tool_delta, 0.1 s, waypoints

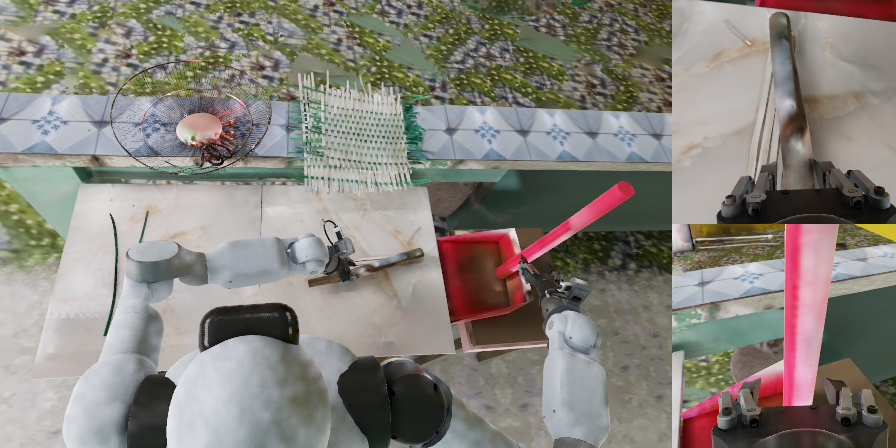R 664 1002 433, 20 53 82, 97 3 -25, 64. L 185 1172 443, 53 83 17, 30 0 -95, 38. Camera 1217, 9 89 46, 99 -10 0

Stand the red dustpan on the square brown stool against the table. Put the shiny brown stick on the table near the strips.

R499485460498501500501 L490509483506502490489
